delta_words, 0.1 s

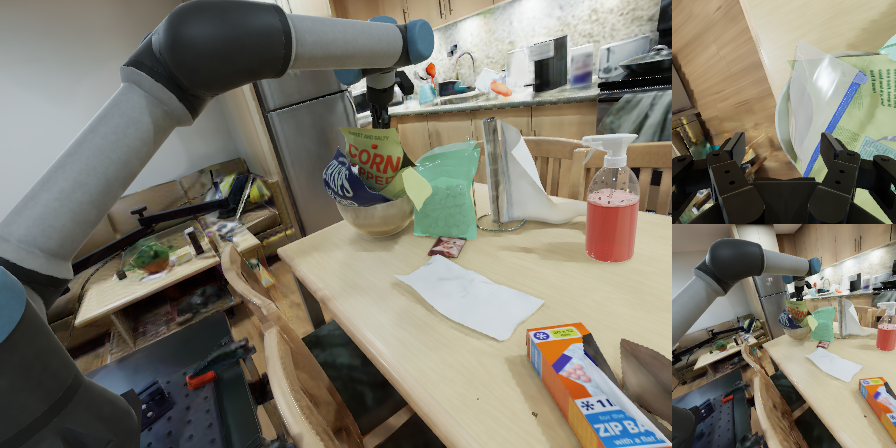R 91 165 1030, -15 88 44, 7 46 -89, 66. Camera 457, -10 38 92, 97 24 0

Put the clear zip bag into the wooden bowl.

R right 4 up 55 near 9 tipaway 0 open 19
